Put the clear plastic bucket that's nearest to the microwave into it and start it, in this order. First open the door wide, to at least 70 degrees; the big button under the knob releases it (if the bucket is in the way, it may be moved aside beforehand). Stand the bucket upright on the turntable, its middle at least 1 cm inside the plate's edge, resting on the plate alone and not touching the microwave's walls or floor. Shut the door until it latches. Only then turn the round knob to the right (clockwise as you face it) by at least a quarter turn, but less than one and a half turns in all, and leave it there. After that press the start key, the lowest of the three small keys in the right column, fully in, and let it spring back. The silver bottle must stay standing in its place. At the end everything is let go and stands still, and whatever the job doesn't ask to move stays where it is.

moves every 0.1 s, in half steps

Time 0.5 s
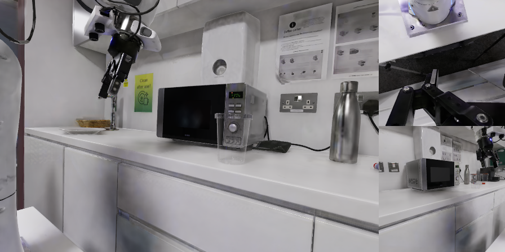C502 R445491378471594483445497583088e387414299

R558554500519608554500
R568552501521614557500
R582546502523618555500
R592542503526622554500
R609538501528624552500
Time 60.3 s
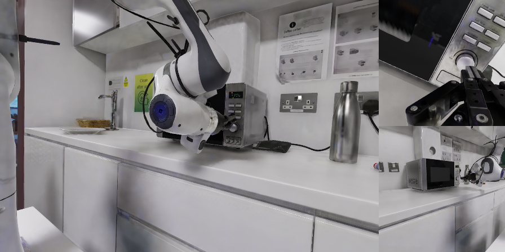C502 R534505422556510582578458453007e431407338

R524506535500500500540
R530508543498500500532
R535514542498500501523
R535520540496500501515
R532522537496500501506
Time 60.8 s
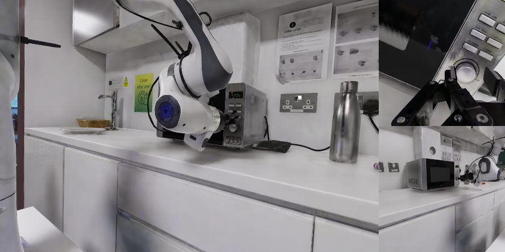C502 R537504427556508583577458452045e433408340

R530522535
R524522527
R522520520
R517518515
R515518512
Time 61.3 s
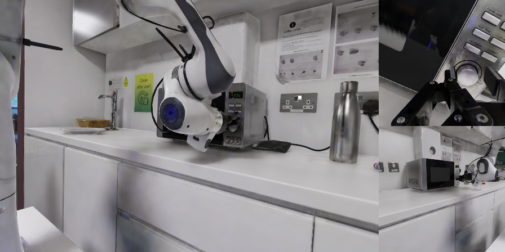C502 R539504429556509583577458452045e435409342

R514516512
R514516512
R512514511
R508512508
R508508502
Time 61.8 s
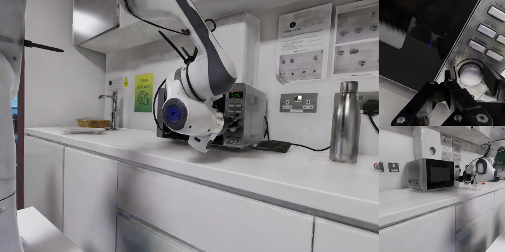C502 R540506431556510582578458453045e437409343

R505502497
R503498495
R499496496
R497496497
R496496499
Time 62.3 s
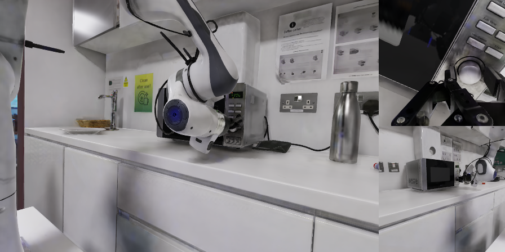C502 R541507431556510582577458453045e438410344

R496496499
R496496499
R497496497
R497496497
R497496497
R496496499
R496496499
R496498499
R497500497
R497500497
R496502499
hold
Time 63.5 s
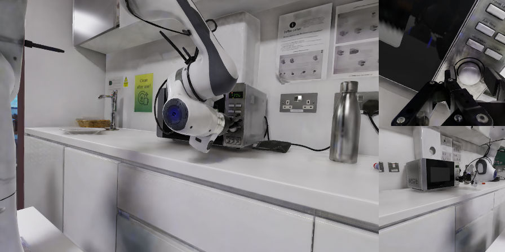C502 R541506431556510582577458453045e437410344

hold
hold
hold
R500500500500498500460
R500500500500498500460
R500500500500498500460
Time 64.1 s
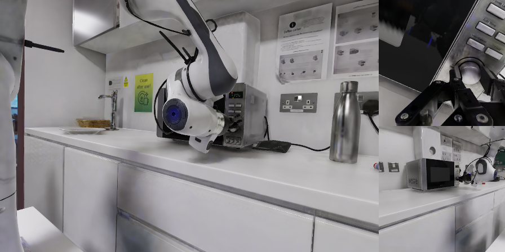C502 R540506431556510582577458453032e437410344

R500500500500498500468
R498500500514502520470
R498500500528504538470
R498500500553508569470
R498500500571510592490
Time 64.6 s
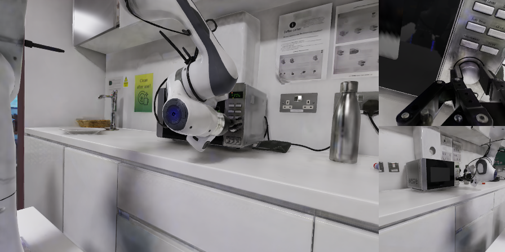C502 R541506431556510582582482446030e437410343

R498500500587512611490
R498500501597512622490
R498500501602512627490
R498500501605512632490
R497500503603510629490
